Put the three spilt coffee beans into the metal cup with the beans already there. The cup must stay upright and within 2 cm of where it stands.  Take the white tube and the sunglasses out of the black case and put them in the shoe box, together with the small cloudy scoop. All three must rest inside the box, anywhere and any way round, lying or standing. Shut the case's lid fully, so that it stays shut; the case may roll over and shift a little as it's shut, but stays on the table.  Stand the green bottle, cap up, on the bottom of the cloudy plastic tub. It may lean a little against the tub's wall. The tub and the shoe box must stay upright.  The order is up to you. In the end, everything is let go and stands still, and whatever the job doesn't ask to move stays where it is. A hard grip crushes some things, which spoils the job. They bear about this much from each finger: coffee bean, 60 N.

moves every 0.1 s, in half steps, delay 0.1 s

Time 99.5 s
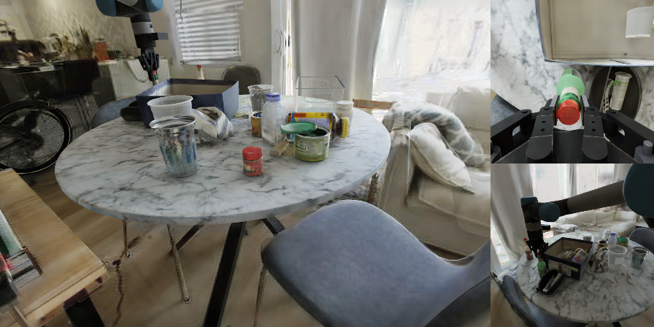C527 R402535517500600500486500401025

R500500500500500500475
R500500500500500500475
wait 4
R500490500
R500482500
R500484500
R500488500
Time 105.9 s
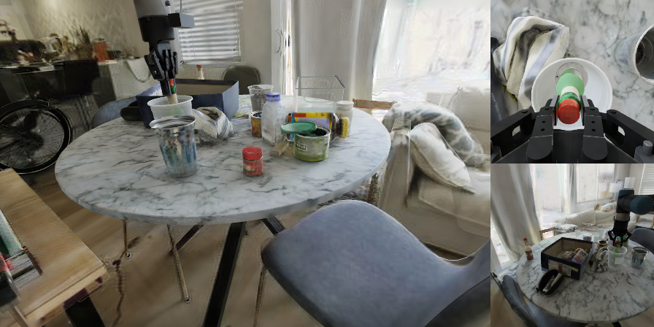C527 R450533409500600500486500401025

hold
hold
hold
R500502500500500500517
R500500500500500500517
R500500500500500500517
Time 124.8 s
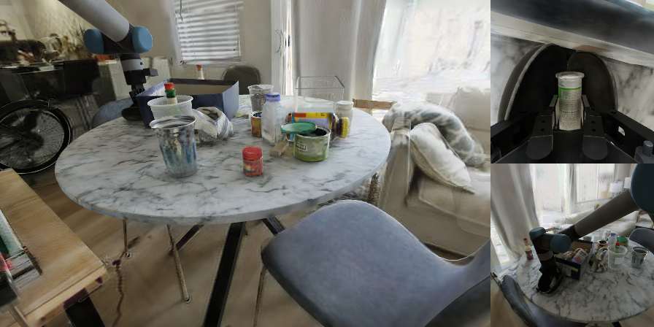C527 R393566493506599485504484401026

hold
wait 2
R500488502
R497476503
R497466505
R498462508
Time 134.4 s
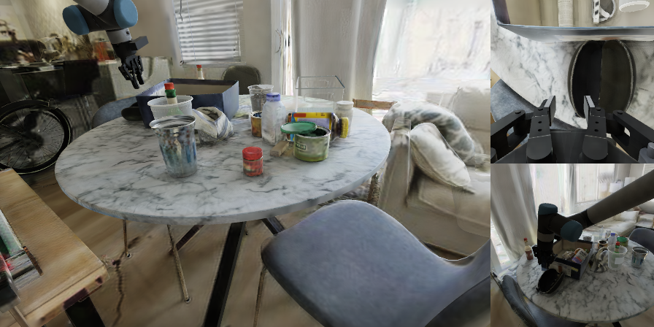C527 R390539505504597524486524404036

R505664536500498500500
R501610521
R499534506
hold
hold
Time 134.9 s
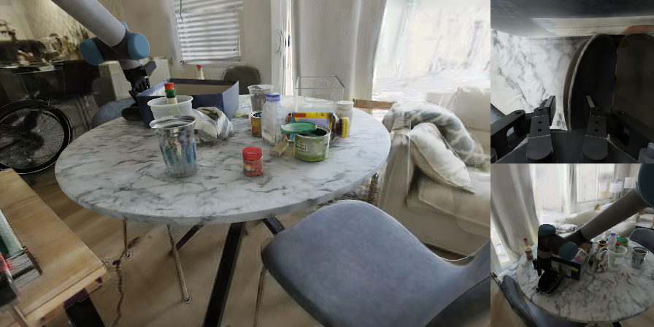C527 R391561510504597524486524404036

hold
R498498500500500500464
R500498500500500500464
R500498500500500500465
R500498500500500500479
R500498500500500500490
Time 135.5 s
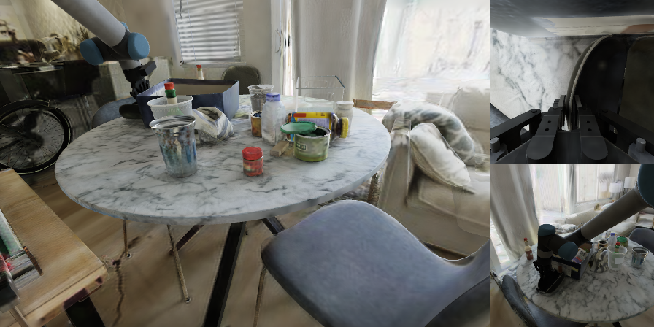C527 R391561510504597524486524404010

R500498500500500500490
R500498500500500500490
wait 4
R497492497515500498490
R491486494530500497490
R488482491541500494490
R486482488541500494490
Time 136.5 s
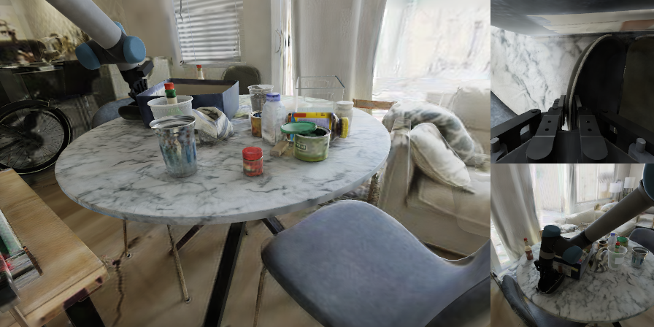C527 R390559509505594535487535407010

R487484484539500493490
R487486484538500495490
R487488484540500496490
R488490482540500496490
R487494480538500495490
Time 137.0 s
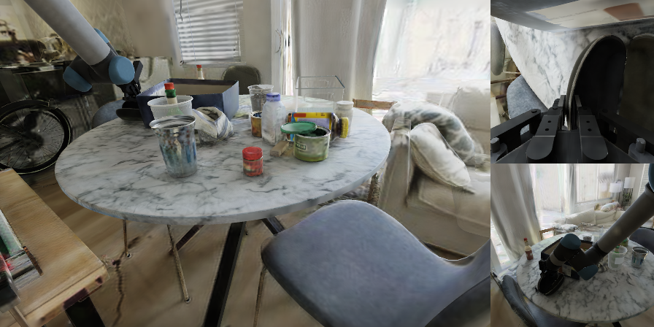C527 R386555506509577563490563423010

R487498478538500495490
R491504485523500498490
R498508491508500500490
R500508498
R500506498
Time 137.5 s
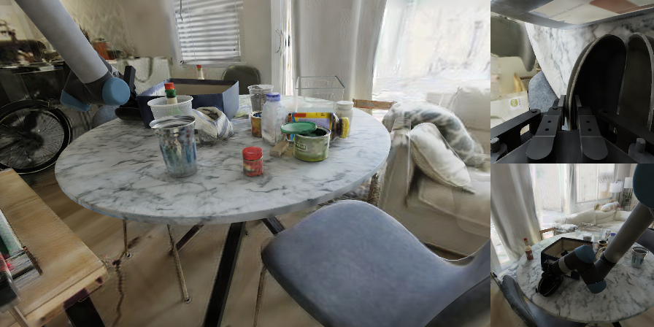C527 R384553504510563577492578438010

R500504498500502500516
R501504496500502500516
R501504496500500500516
R499504498500500500508
R499494489
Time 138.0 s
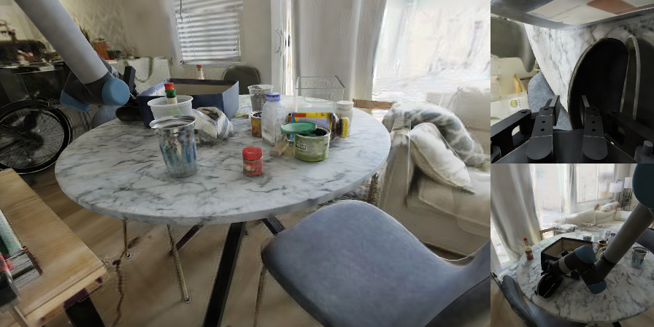C527 R385554503511563577491578438026

R497486481
R496480474
R497482479
R497482481
R494478484
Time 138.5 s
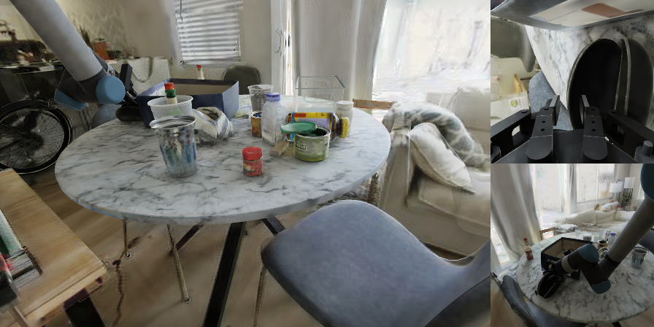C527 R384551499511563577491578438026

R487478486487500501515
R482480491474500504515
R476480496466500504529
R475478502468498504517
R472478503468498504529
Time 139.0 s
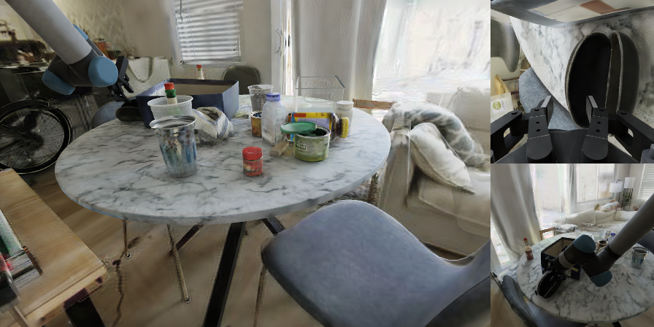C527 R380548497509577564489564424053

R472478503468500504518
R472478503468500504529
R474478504470500505518
R484484504481500501514
R493488504494500500500
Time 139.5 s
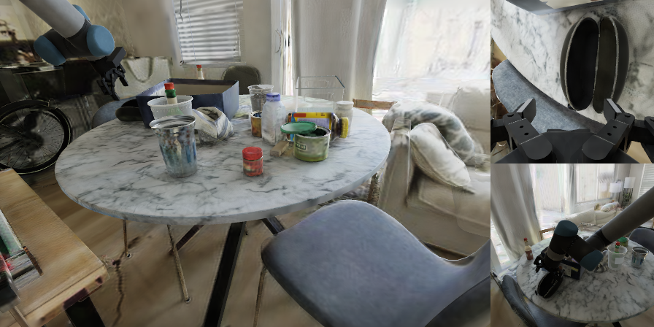C527 R374545497506589544487545411084

R500494502
R500494502
R501494502
R501494502
R501496502
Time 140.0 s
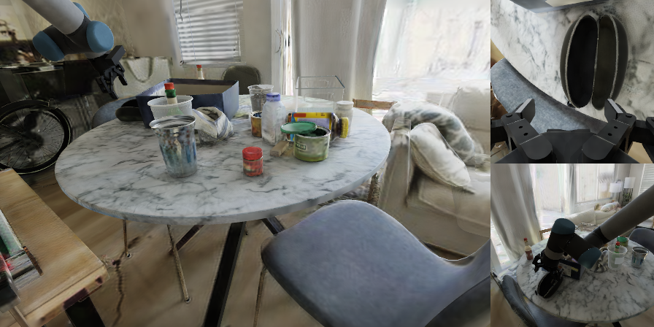C527 R374544497506590543487543411085

hold
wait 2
R475522508491502502500
R418576520471506507500
R364624525452510508500
R370618514455508505500
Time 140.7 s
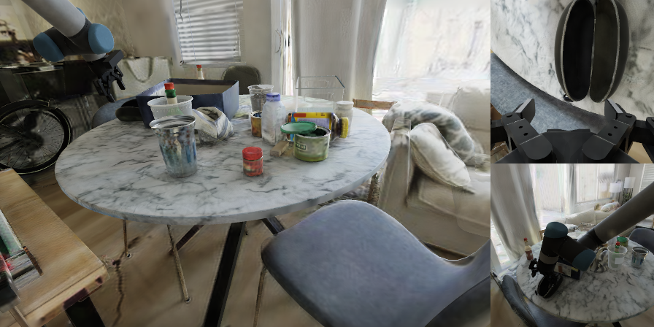C527 R365551500504594534484534407085

R427566504475504502500
R480522499492502500500
R498506500
R500508498
R499508498
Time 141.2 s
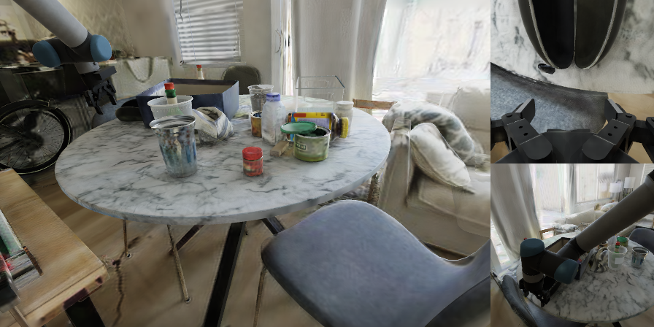C527 R353562501504598519481520404085

R499508498
R499506498
hold
hold
hold
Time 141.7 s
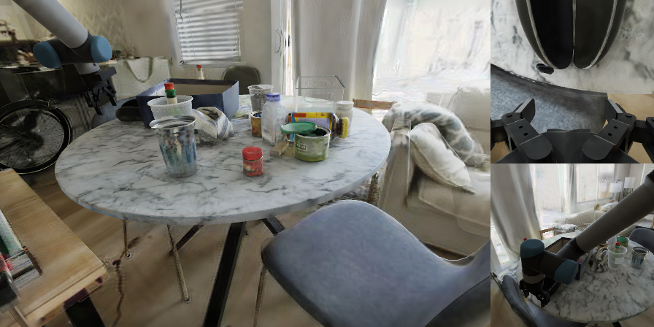C527 R353563501504598519481519404085

hold
R511504497
R522506495
R533508494
R533508494
R524506494
R524506496
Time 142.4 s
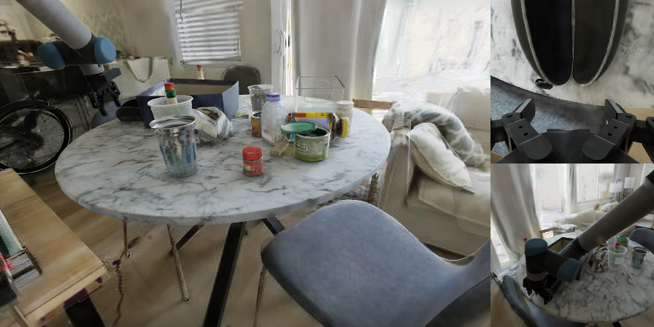C527 R358564500504598518481519404085

R526508494
R533508494
R531508493
R524506496
R513504497
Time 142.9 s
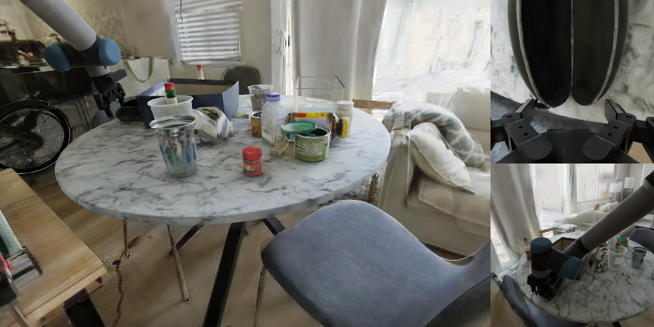C527 R364566499504598518481519404085

R504502499
R500500498500500500460
R500500498500500500460
R500500500500500500460
R502498500502500500473
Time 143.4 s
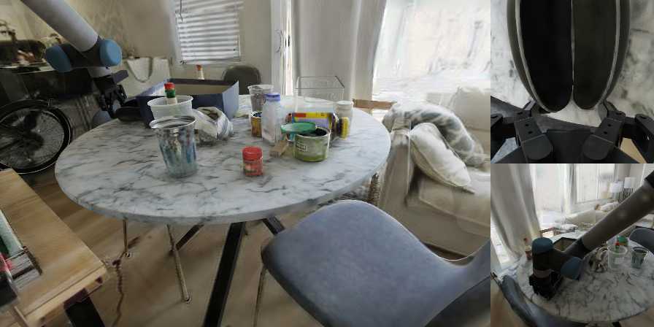C527 R365566498504598518481519404062

R502498500500500500488
hold
hold
hold
hold
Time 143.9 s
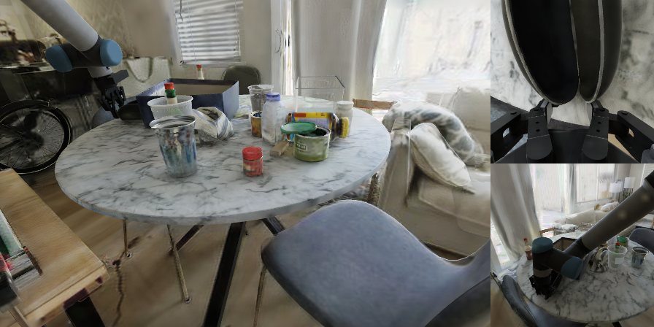C527 R365566498504598518481519404043

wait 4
R498498500500500500540
R500498500500500500540
R509498498502500500540
R517498496504500499530
R522498493506500500518
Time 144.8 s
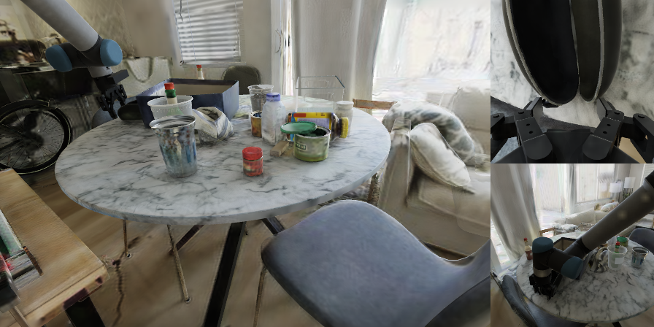C527 R366566498504598519481519404073

R520498495506500500506
R518500494
R516500496504500499500
R516500496
R514498495504500499500
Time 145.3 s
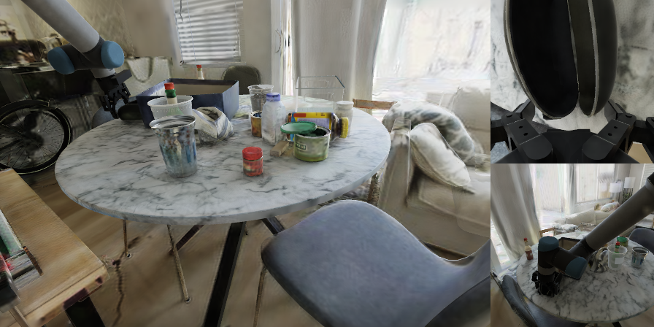C527 R370566497504597523481523405085

R514498495
R512498495
R511500497502498499500
R509500496
R509500498
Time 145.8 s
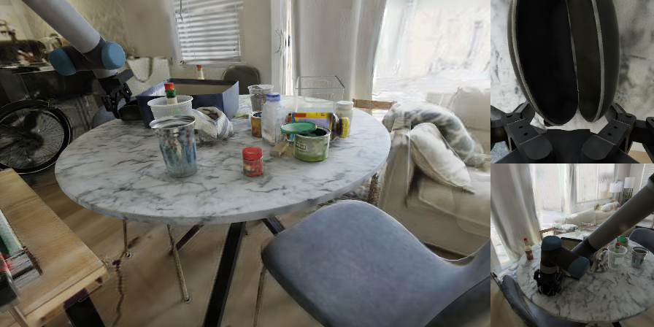C527 R372566496505597524482525405085

R505498497
hold
R500498498502500500460
R502500500502500500460
R502500500500500500460
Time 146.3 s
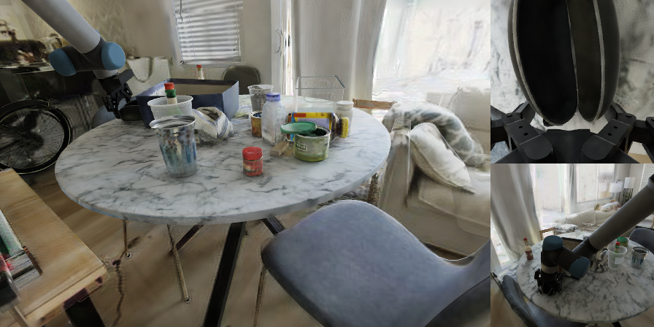C527 R373565496505597525482526405077

R500500498500500500460
R500502498500500500460
R500502500500500500460
R502500500498500500460
R500500500500500500460
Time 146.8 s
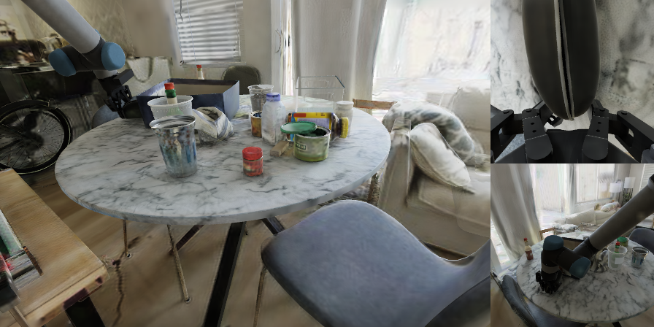C527 R373565496505597525482526405042

R500502500500500500460
hold
hold
hold
hold
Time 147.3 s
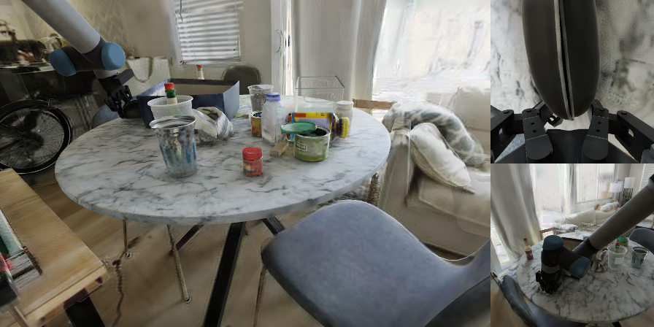C527 R373565496505597525482526405042

R500500500500500500538
R500500500500500500538
R500498500500500500538
R500498500500500500531
R499488498500500500519
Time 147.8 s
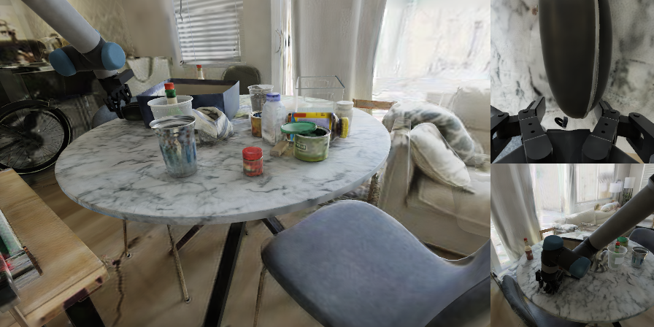C527 R373565496505597525482526405066

R499476496500500500508
R499478496
R500488498
hold
hold
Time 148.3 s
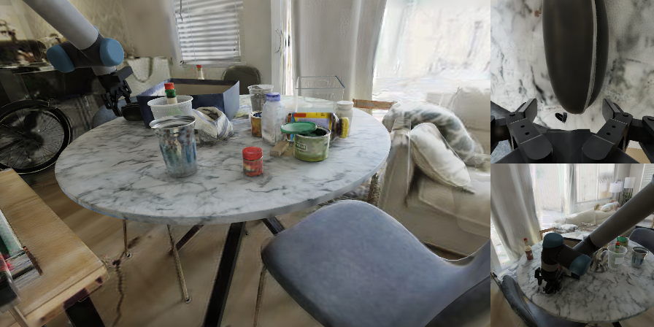C527 R373563495505597525482525405080

R500458494
R496370474
R490294450
R489306448
R493394469
R500470492
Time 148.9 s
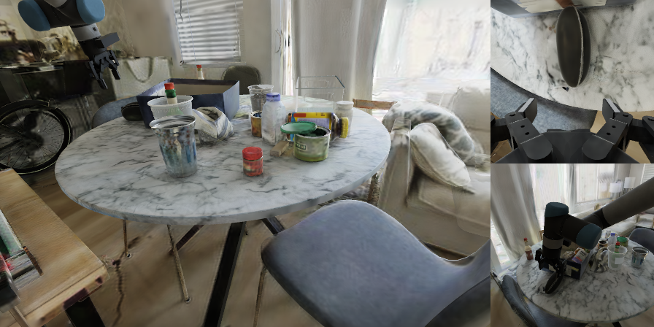C527 R371533488505597525482525405080

hold
hold
hold
hold
hold
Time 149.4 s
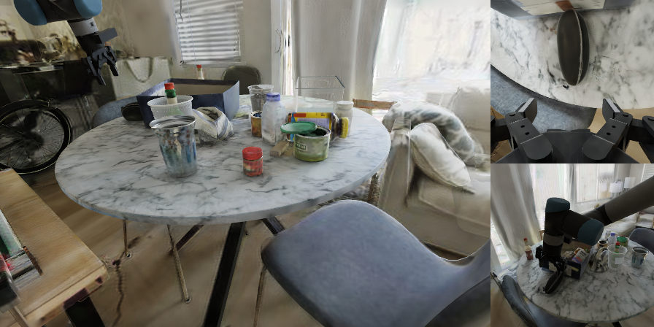C527 R371531487505597525482525405080

hold
hold
hold
hold
hold
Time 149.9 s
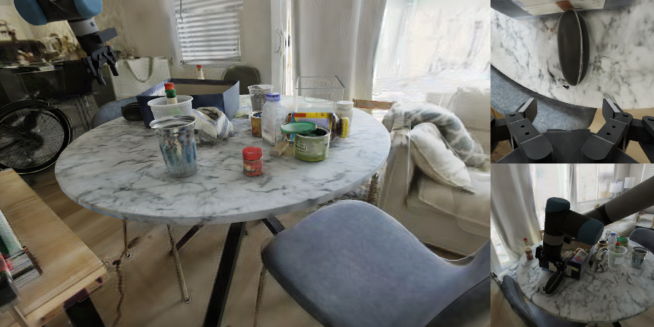C527 R371531487505597525482526405080

hold
hold
hold
hold
hold
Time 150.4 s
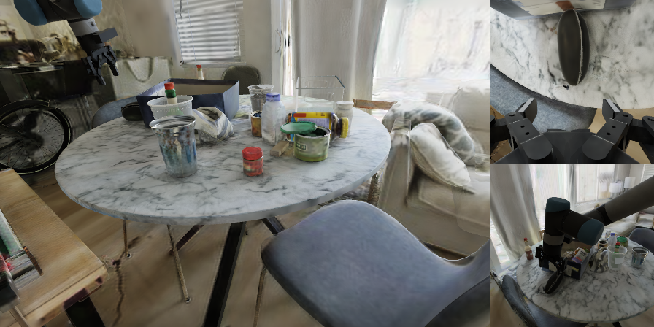C527 R371531487505597525482526405080

done
